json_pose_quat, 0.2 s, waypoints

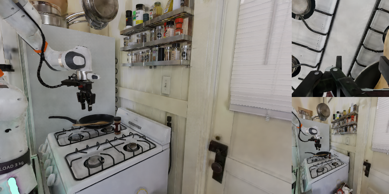R 334 201 238, 2 -2 -100, -31 95 -3, 55. Camera 76 -645 464, 63 75 -17, 77 -64 3
{"arm": {"position": [0.334, 0.201, 0.238], "rotation": [0.010, -0.158, 0.987, -0.012], "gripper": 0.055}}

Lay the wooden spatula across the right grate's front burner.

{"arm": {"position": [0.328, 0.274, 0.214], "rotation": [0.002, -0.171, 0.985, -0.001], "gripper": 0.051}}
